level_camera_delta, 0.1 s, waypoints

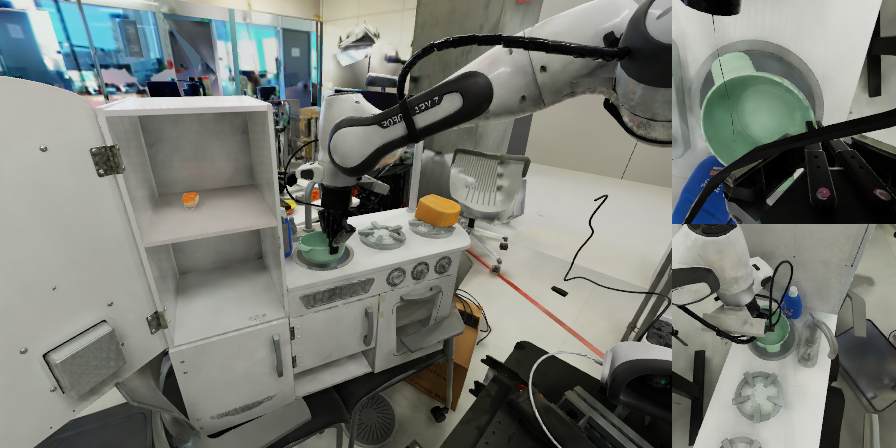R -6 378 653, -5 100 0, 49 2 -87, 4. Camera 426, 0 43 90, 100 0 0

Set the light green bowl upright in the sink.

R496510509502500499496
